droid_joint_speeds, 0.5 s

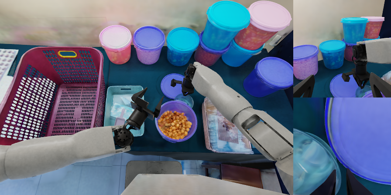R joints -32 -22 48 57 39 -32 78, 579 -179 51, -17 3 -98, 97 -18 -18, 14. L joints 31 56 -86 -123 36 -18 -43, 427 36 354, 85 -53 0, -53 -85 0, 77. Torso joints -87. Base. Head 0 66. Camera 166 61 896, 41 1 -91, 1 -100 0

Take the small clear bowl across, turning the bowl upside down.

[-0.01, 0.00, 0.00, 0.00, -0.01, 0.00, 0.02, 1.00, 0.00, 0.00, 0.00, 0.00, 0.00, 0.00, 0.00, 0.14, 0.000, 0.000, 0.000, 0.000, 0.00, 0.00]
